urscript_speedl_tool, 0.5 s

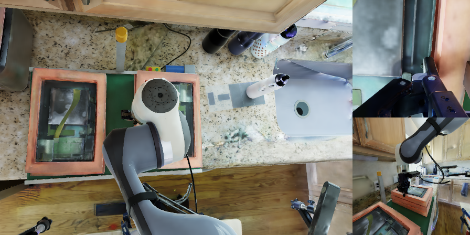R 76 769 102, 0 100 0, -100 0 -5, 25. Camera 934, 24 96 13, 97 -24 0

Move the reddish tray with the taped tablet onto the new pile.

speedl(in_tool([0.000, 0.000, 0.000, 0.01, 0.00, 0.02]), a=5)
rq_move(150)
